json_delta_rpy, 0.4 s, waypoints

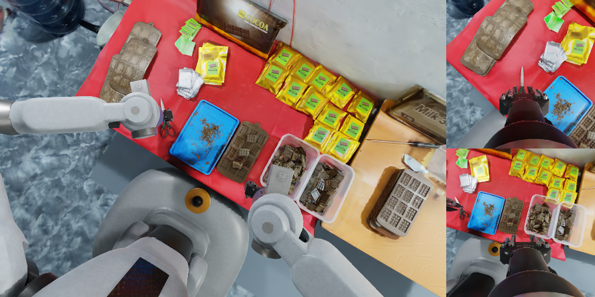R 356 -141 153, 13 3 -99, 26 -96 0, 45. L 392 240 18, 10 9 -99, 67 -74 1, 35. Camera 355 -19 895, 6 3 -100, 50 -87 0

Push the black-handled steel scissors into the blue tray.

{"right": {"position": {"x": 0.1, "y": -0.1, "z": 0.1}, "grip": 0.45}, "left": {"position": {"x": -0.7, "y": -0.4, "z": -5.7}, "rotation": {"roll": 0.0, "pitch": 0.1, "yaw": 0.0}, "grip": 0.34}}
